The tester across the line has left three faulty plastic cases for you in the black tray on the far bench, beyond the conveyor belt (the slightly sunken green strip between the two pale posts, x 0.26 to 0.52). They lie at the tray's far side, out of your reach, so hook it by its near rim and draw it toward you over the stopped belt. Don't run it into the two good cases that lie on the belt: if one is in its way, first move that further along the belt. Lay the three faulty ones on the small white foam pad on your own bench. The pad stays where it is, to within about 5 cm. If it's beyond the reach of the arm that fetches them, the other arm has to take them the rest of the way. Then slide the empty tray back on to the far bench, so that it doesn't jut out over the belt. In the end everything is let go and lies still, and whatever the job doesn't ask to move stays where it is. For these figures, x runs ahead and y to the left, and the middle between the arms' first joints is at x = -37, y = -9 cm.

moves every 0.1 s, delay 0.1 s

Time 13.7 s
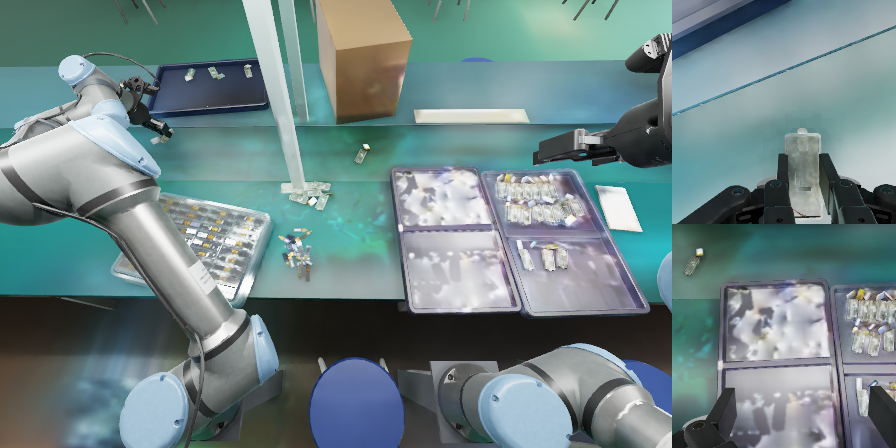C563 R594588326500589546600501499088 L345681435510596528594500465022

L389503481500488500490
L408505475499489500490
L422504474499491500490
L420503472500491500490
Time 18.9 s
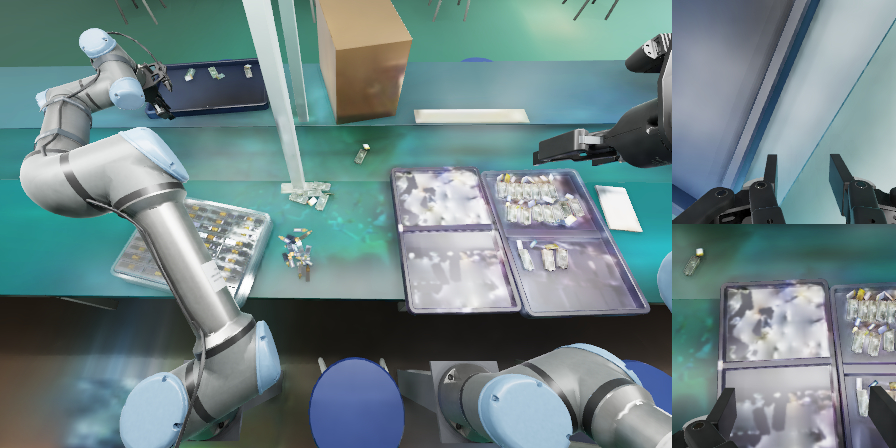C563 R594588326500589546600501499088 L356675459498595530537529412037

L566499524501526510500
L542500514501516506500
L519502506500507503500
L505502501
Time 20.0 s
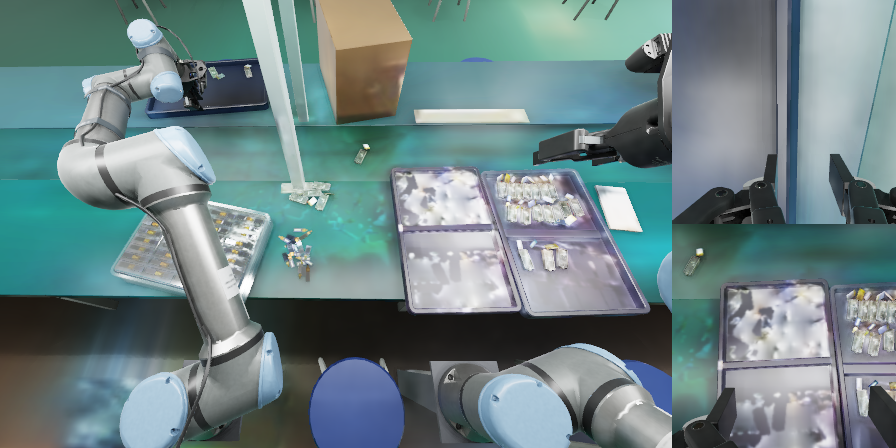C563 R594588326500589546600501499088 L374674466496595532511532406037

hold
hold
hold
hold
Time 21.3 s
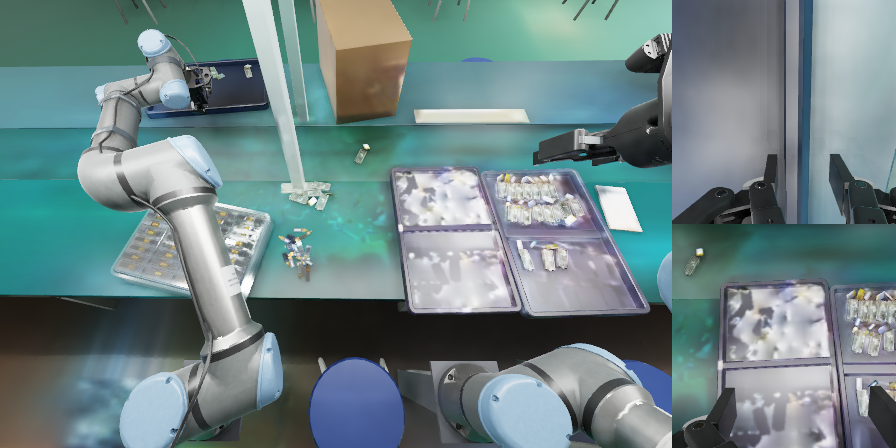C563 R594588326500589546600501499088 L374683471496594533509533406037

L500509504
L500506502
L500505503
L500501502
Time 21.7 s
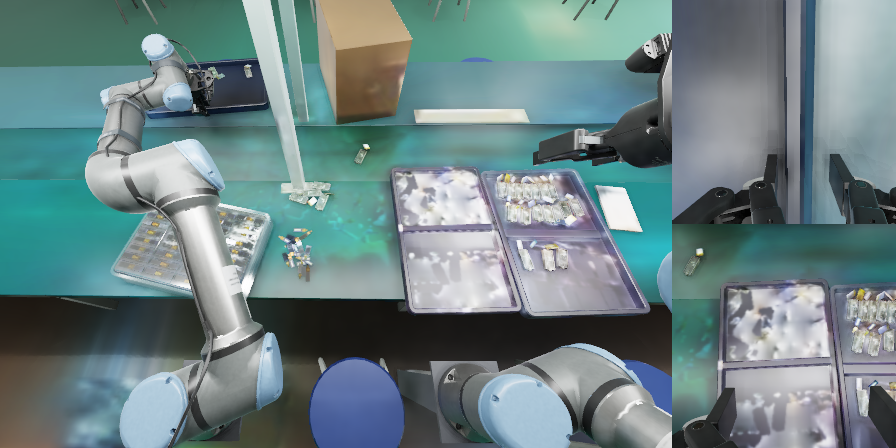C563 R594588326500589546600501499088 L374686472497594533509533406037

L500498501
L500497500501500500462
L500496500501500500462
L500495501501500500463
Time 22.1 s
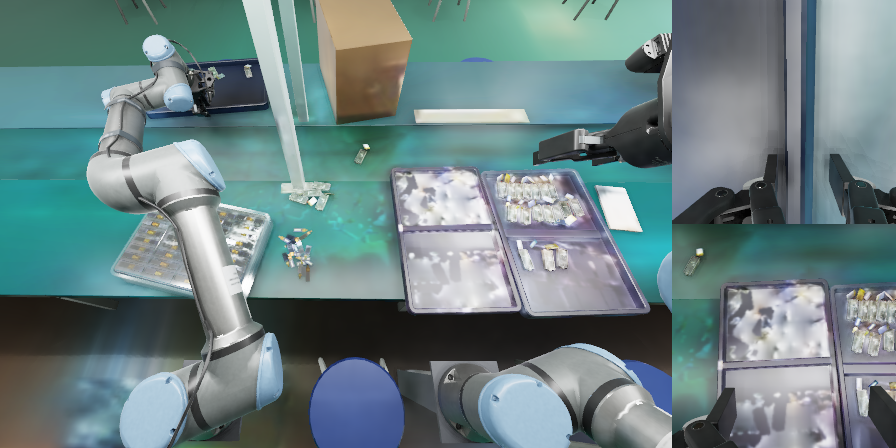C563 R594588326500589546600501499088 L374686473497594533509533406023

L499495500500500500476
L499495500500500500481
L499495501500500500481
L499492500500500500481
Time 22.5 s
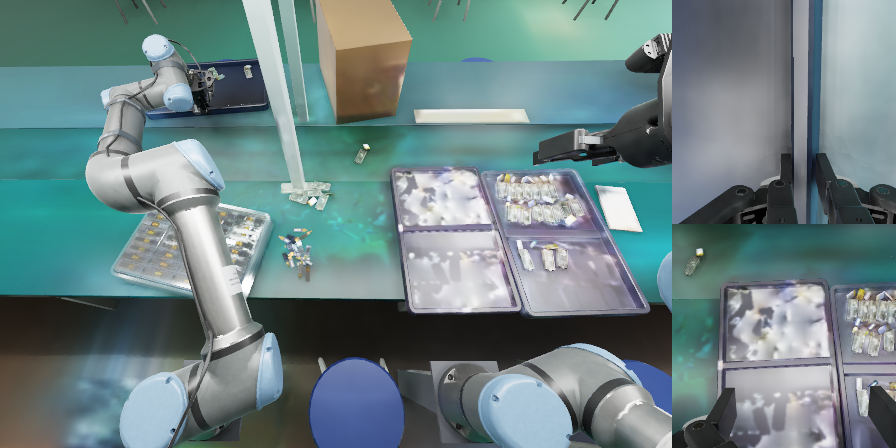C563 R594588326500589546600501499088 L374686472497594533509533406019

L499490499
L499494493
L499494488
L499495485
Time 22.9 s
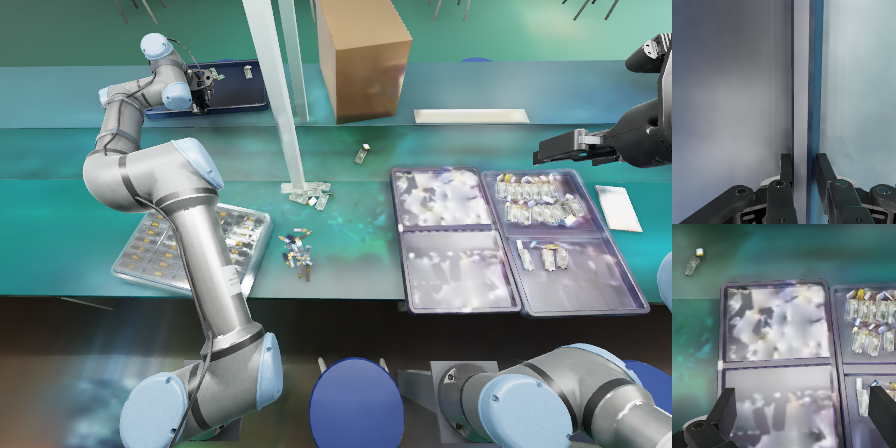C563 R594588326500589546600501499088 L374685470497595532509532406019

L499494485
L499494485
L499495484
L499495485
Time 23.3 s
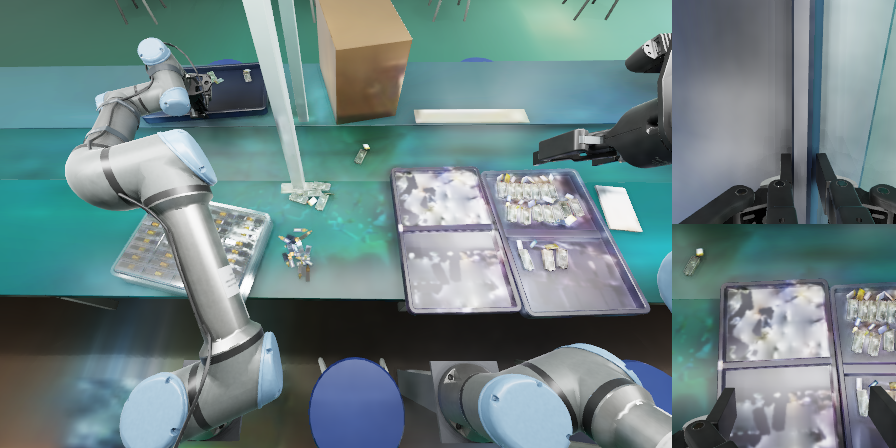C563 R594588326500589546600501499088 L374685464497595532509532406019

L499495486
L499494487
L499495486
L499495485
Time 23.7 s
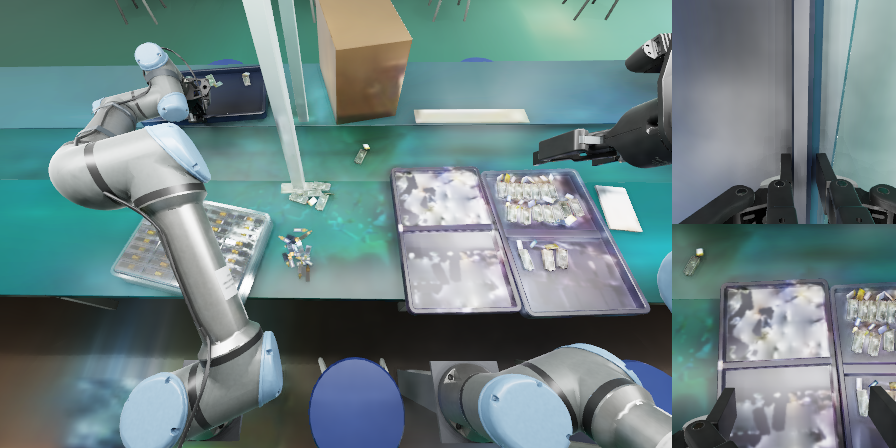C563 R594588326500589546600501499088 L374685459497595532509532406019

L499495484
L499495484
L498495485
L498495485
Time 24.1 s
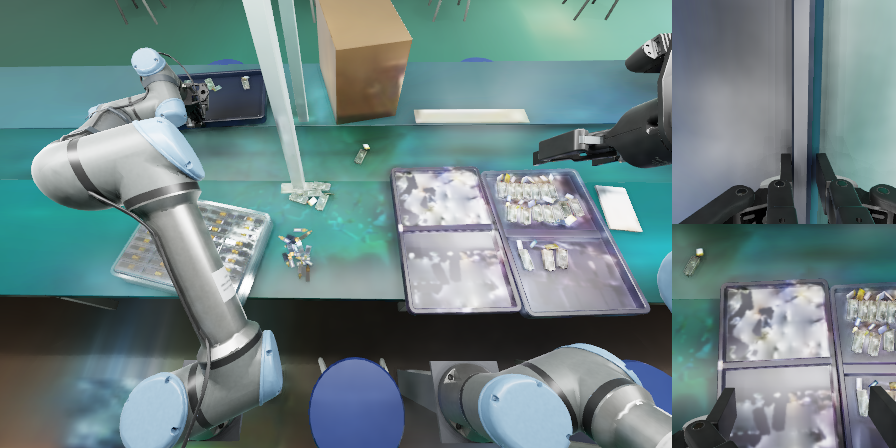C563 R594588326500589546600501499088 L374685452497595532509532406019

L499495487
L499495486
L499496486
L499496484
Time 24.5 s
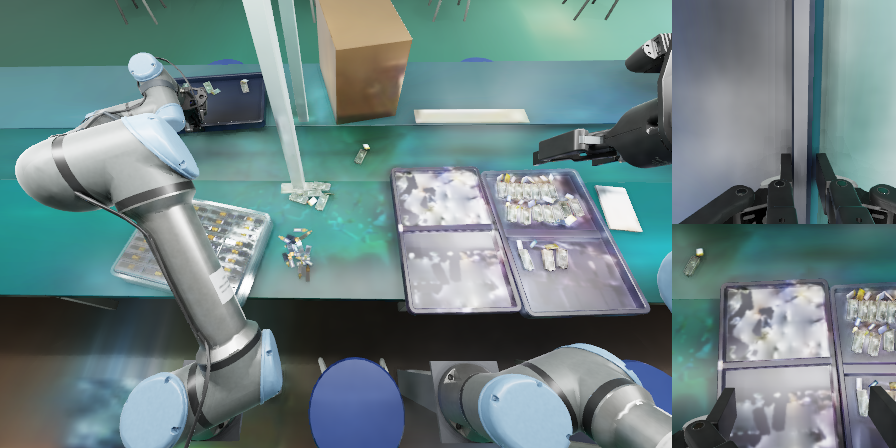C563 R594588326500589546600501499088 L374685447497595532509532406019

L499496485
L499495485
L499495485
L499495484
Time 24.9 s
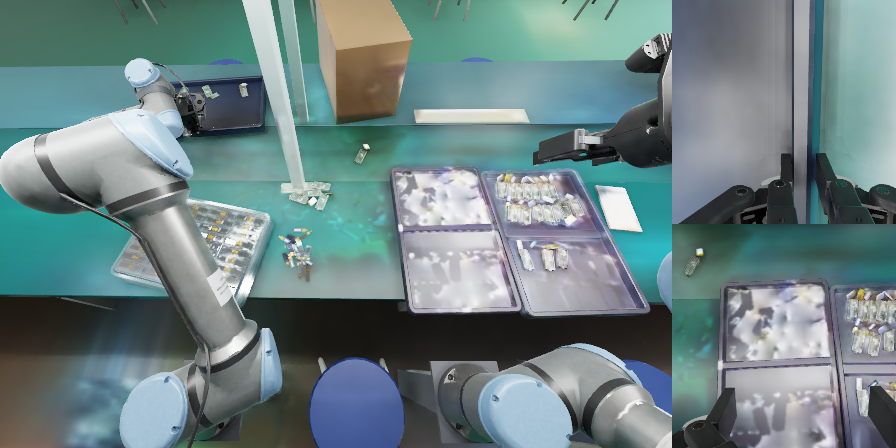C563 R594588326500589546600501499088 L374685441497595532509532406019

L499496486
L499496486
L499496486
L499496485
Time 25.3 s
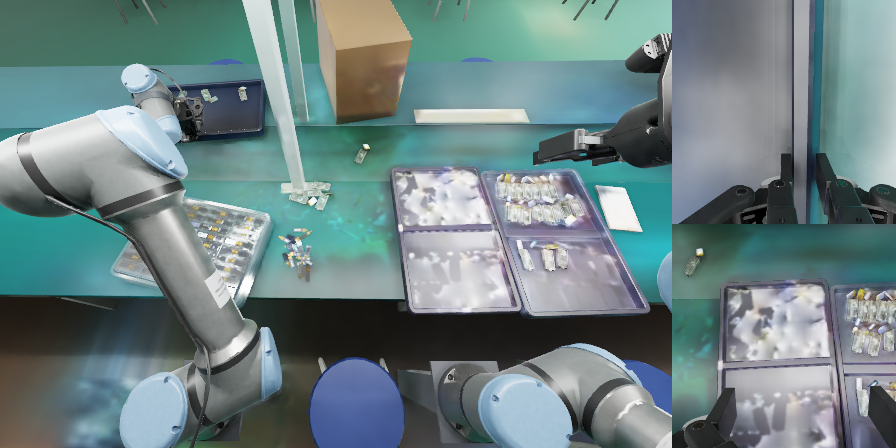C563 R594588326500589546600501499088 L374685435497595532509532406019

L499496485
L499496485
L499496484
L499496485
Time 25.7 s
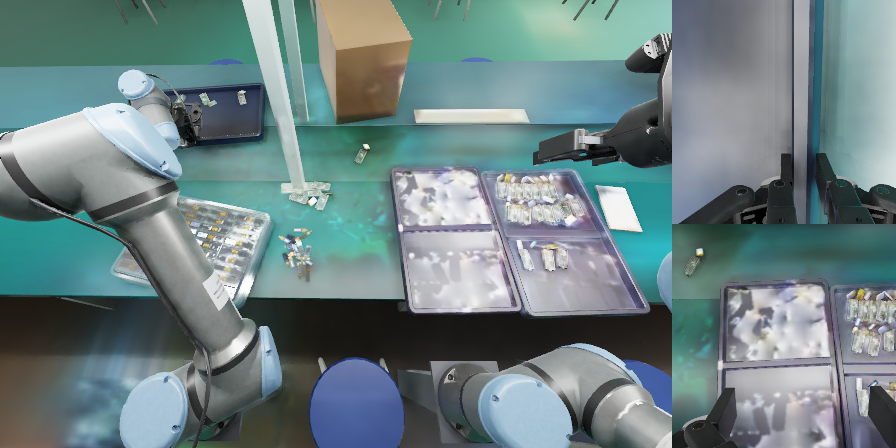C563 R594588326500589546600501499088 L374684429497595532509532406019

L499496486
L499496486
L499496486
L499496485
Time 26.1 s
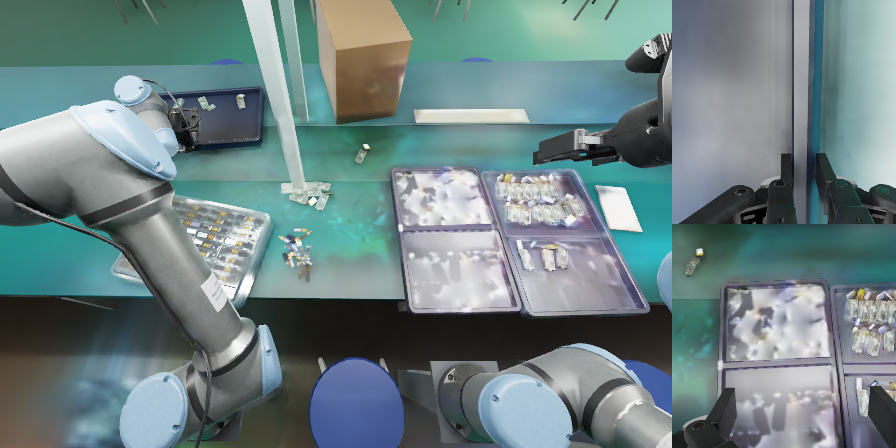C563 R594588326500589546600501499088 L374684424497595532509532406019

L499496485
L499496484
L499497484
L498497485
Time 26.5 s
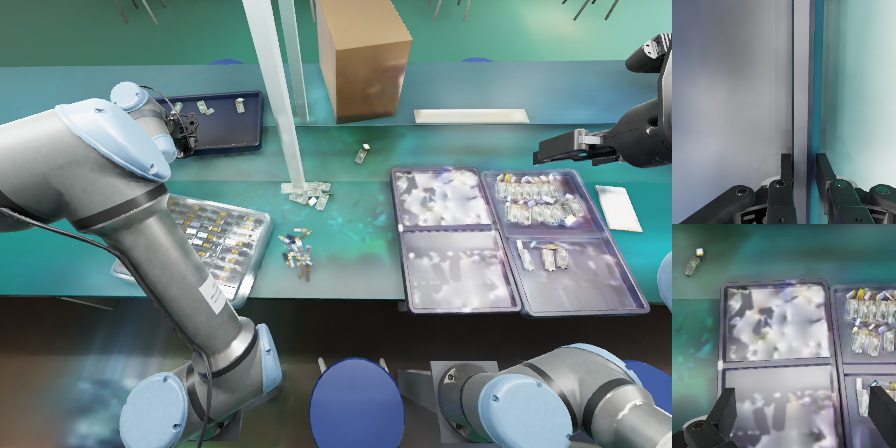C563 R594588326500589546600501499088 L374684418497595532509532406019

L499497486
L499500489
L499503491
L499503496501500500519
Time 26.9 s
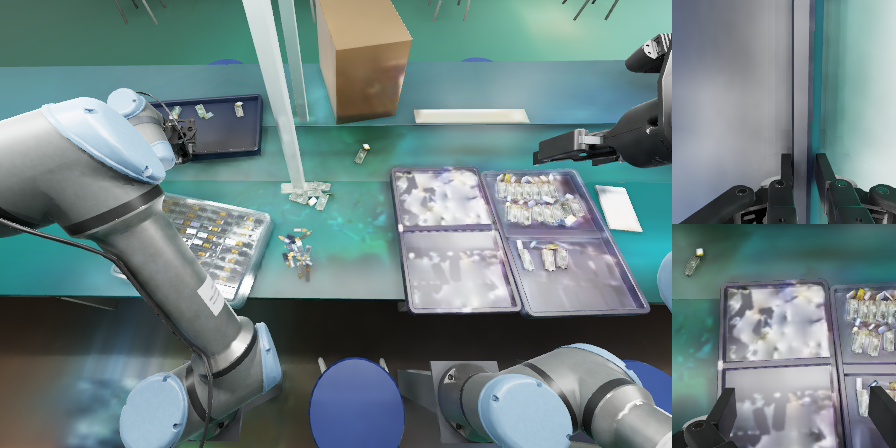C563 R594588326500589546600501499088 L374685413497594533509533406018

L499500498501500500519
L500497501501500500520
L499498500500500500513
L500493498
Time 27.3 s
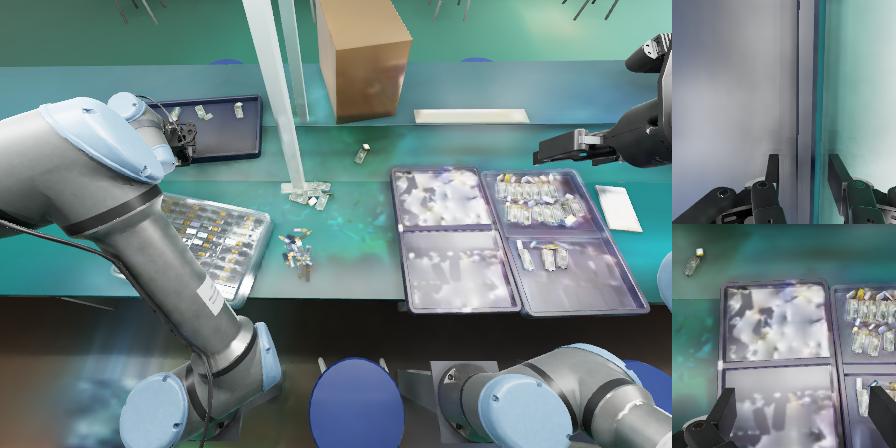C563 R594588326500589546600501499088 L374685413497594533509533406038

L500487496
L500483496
L500484495500500500510
L500484495500500500510
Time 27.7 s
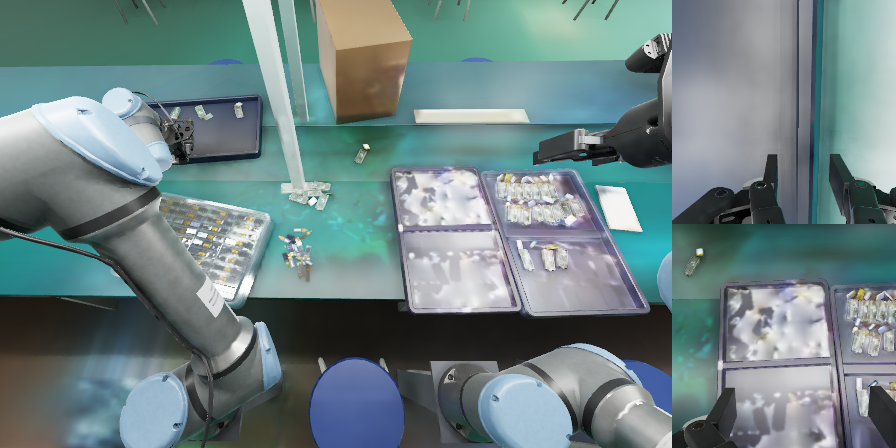C563 R594588326500589546600501499088 L374680411497594533509533406042

L500484494500500500510
L501484494
L501488495
L500493497
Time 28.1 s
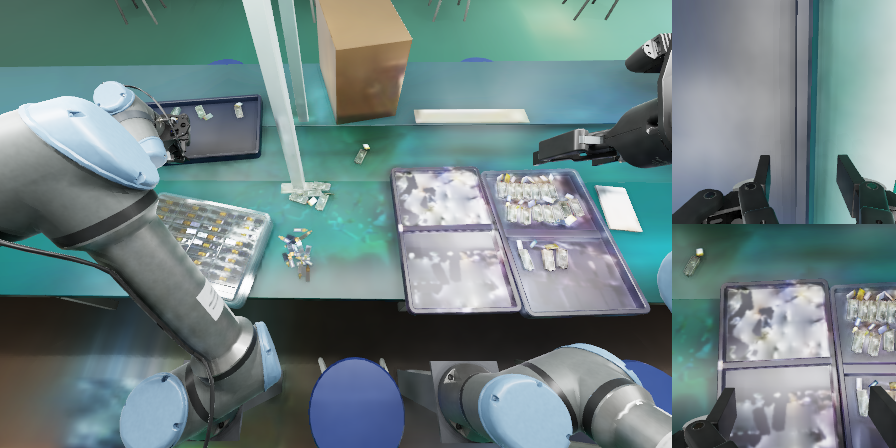C563 R594588326500589546600501499088 L374675409497594533509533406048

hold
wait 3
L499500502500499500500
L496500508501496498500
L492499516501492497500
